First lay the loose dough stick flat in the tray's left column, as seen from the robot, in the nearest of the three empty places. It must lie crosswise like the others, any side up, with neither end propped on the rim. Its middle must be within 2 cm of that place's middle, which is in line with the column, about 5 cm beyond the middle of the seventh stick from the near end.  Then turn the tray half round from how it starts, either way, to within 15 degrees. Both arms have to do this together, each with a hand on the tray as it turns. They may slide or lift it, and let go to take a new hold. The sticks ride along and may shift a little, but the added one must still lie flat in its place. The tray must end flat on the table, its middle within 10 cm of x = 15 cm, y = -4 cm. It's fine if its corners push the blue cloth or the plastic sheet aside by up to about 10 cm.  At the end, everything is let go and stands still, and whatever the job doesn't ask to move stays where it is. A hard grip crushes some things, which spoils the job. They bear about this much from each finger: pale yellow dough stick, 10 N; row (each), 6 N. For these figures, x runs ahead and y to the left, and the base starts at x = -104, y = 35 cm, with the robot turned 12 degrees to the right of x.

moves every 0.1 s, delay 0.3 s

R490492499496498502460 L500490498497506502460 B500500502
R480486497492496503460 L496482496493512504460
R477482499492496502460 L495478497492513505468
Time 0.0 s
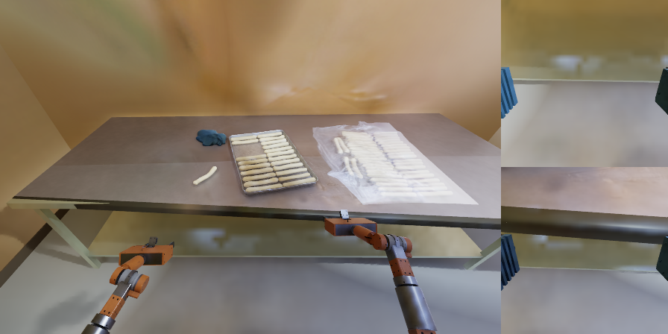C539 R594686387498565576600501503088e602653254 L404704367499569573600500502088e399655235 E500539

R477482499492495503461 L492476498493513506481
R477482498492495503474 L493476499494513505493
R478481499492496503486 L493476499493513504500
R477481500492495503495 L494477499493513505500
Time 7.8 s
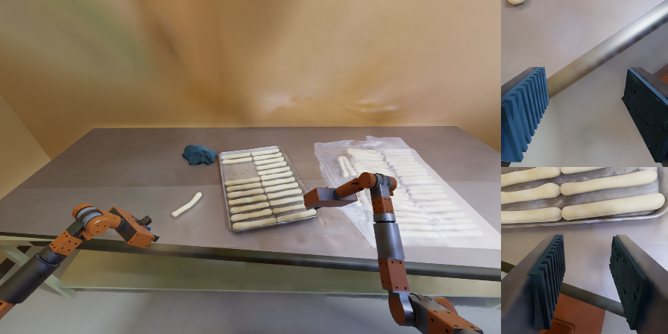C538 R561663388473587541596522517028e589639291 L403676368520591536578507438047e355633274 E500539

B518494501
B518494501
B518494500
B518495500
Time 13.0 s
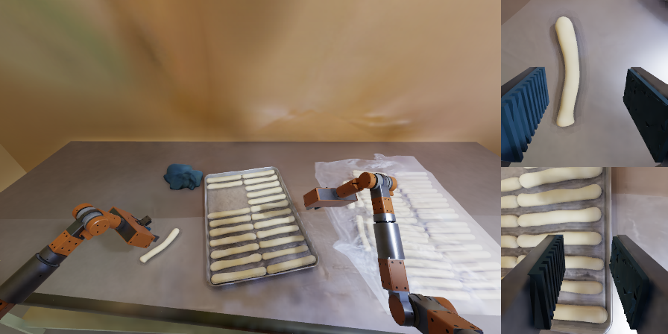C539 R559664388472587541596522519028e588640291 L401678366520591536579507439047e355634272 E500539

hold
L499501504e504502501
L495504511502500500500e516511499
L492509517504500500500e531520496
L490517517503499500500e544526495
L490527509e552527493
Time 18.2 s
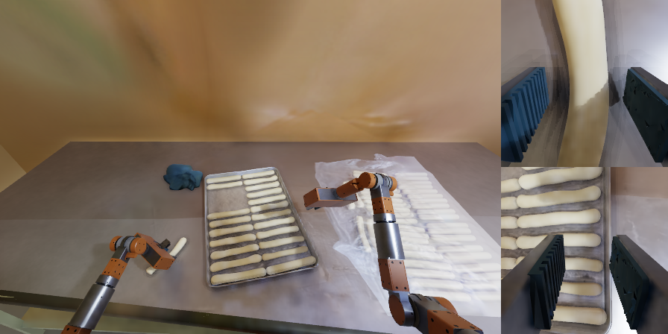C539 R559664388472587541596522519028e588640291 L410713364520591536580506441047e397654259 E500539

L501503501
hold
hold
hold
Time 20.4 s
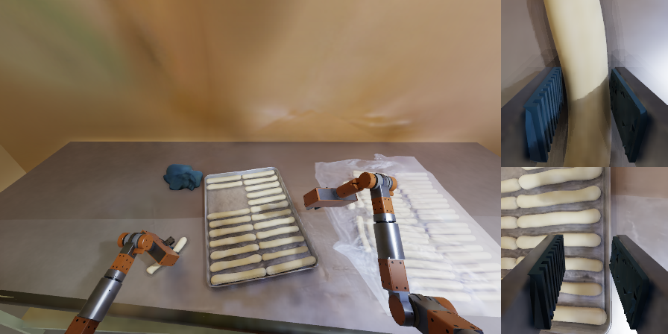C539 R559664388472587541596522519028e588640291 L413715368519591536580507441028e399653263 E500539

L500493500
L500485500
L500479500
L503470505
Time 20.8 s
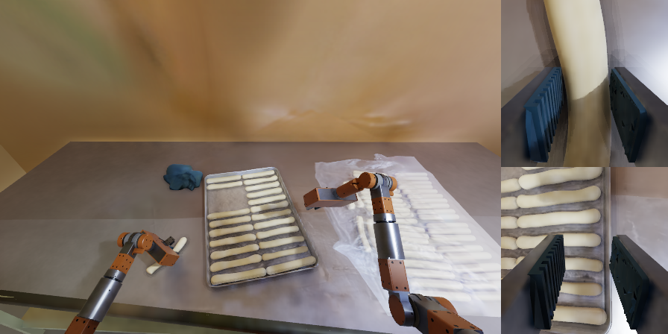C539 R559664388472587541596522519028e588640291 L413714368519591536580507441028e399653263 E500539

L507463509
L514461519
L520462526
L513477517
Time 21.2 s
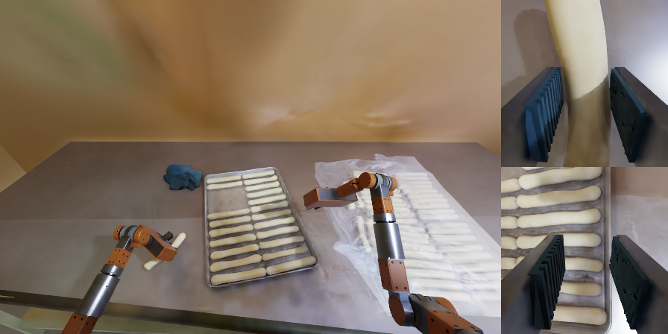C539 R559664388472587541596522519028e588640291 L414704368519591536580506441028e399652266 E500539

L504494506
hold
hold
hold
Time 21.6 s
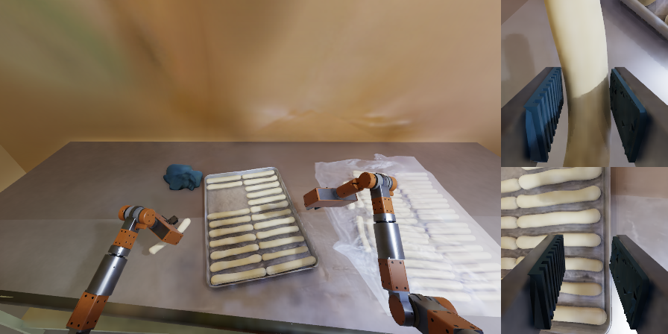C539 R559664388472587541596522519028e588640291 L420691376520591537580507440028e402649275 E500539

hold
hold
L503500503500502500500e500499502
L513502510501506500500e502496508
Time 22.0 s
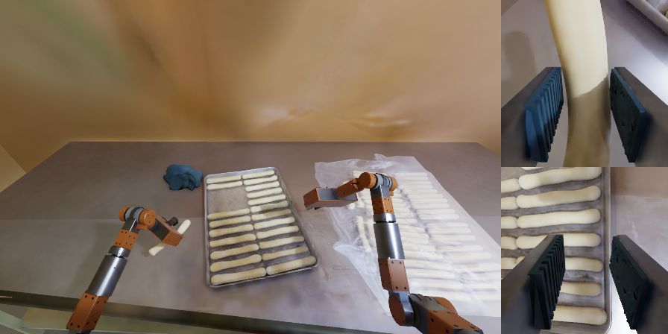C539 R559664388472587541596522519028e588640291 L420692375519591536580507440028e402649275 E500539

L525503520503512500500e505493515
L536504528505517500500e508490522
L545504534506520500500e510486528
L550504536507522501500e511482532
L552503537508523502500e513479534
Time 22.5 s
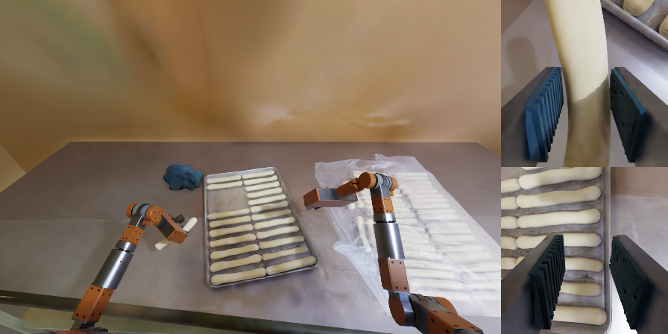C539 R559664388472587541596522519028e588640291 L427694382524590536571509431028e404647280 E500539

L552501538510524502500e514475536
L549499536511523503500e514473535
L542498533511521504500e514471534
L535497529510519505500e513471531
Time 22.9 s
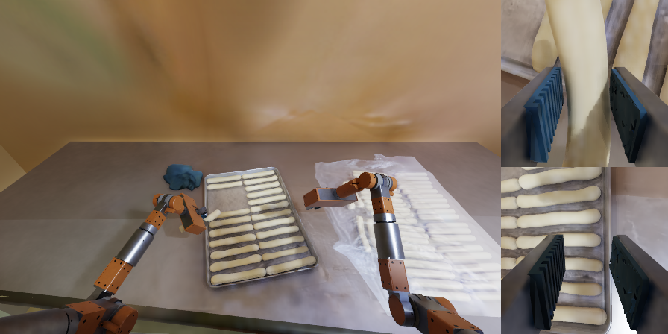C539 R559664388472587541596522519028e588640291 L449696397535586537544520412028e409639293 E500539

L527495528510517505500e512471529
L520496523509514505500e511474523
L514495520508510505500e510478518
L508497514506508504500e507483513
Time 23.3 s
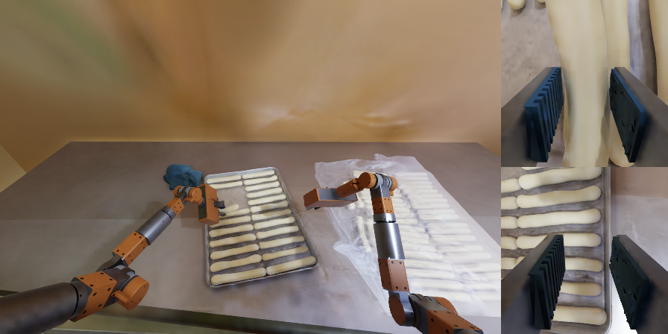C539 R559664388472587541596522519028e588640291 L466696410542582538513536408028e414628306 E500539

L504497508503505503500e504490508
L501499503e501497503
hold
hold
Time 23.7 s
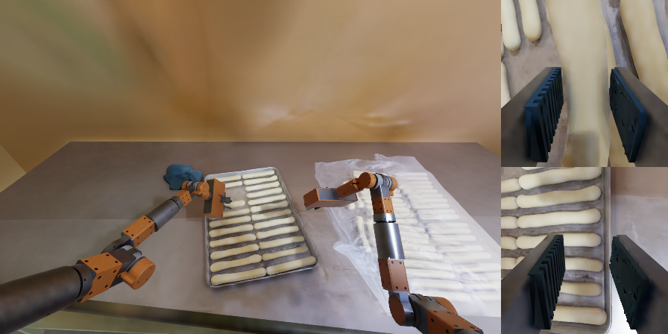C539 R559664388472587541596522519028e588640291 L472695418543581540497546411028e418620313 E500539

hold
hold
hold
L498503505
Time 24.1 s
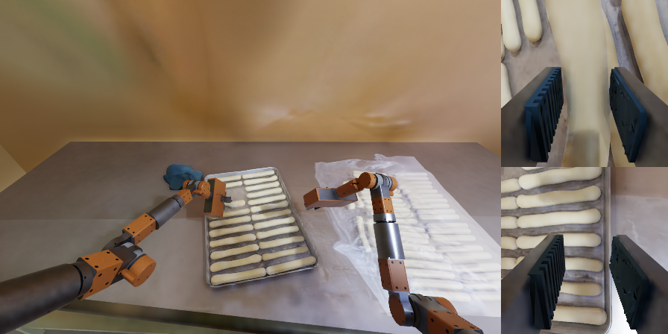C539 R559664388472587541596522519028e588640291 L472694418542581540496546411028e419618315 E500539

L496506509
L495507510
L496506511
L497503510
Re500510506 L497506510e508485514
L495507510
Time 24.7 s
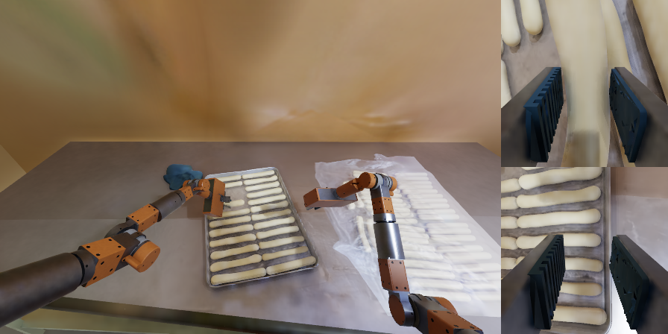C539 R559664388472587541596522519028e588641291 L470697422542581540495546412028e422611320 E500539

R500498501 L495508513
R500497501 L495508511501499500500
R500495500 L496507507499500500500
R500493499 L499505506
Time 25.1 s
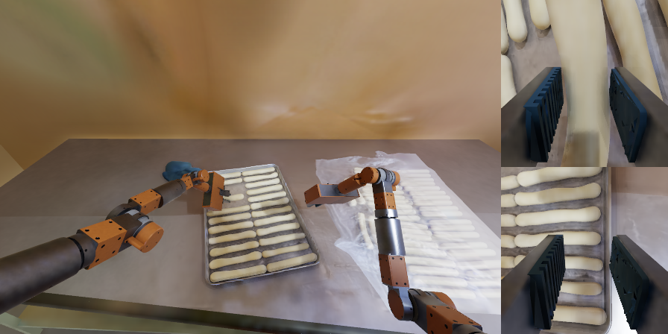C538 R560658388472587540596521520028e590638294 L470691426542581542497547412028e425599324 E500539

R500492500 L498507507
R500491500 L497509507
R501491500 L497509506
R500490499 L498508506
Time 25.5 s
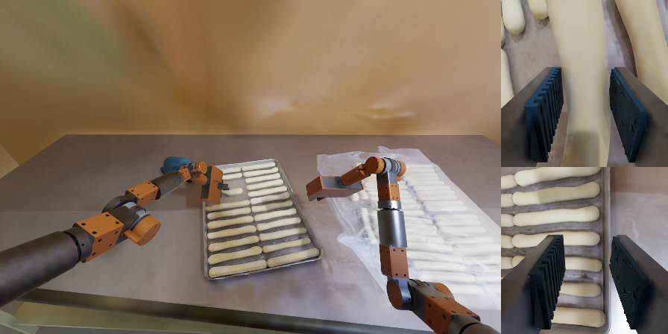C539 R562647383473587541596521519028e590632293 L470681424543581541496547412028e425592322 E500539

R500490499 L498507505
R500491500 L499507502
R500490499 L500508500
R500490499 L500507500
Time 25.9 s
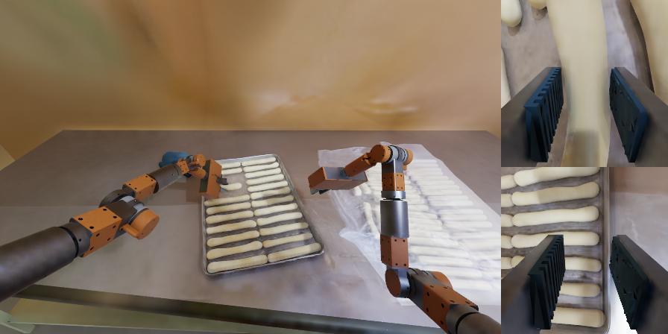C539 R564643391472587541596521519028e593632306 L471680434542581541497547412028e427593331 E500539

R501493499 L500506500
R500495500 L500506501
R500496500 L500505500
R500497500 L500505500
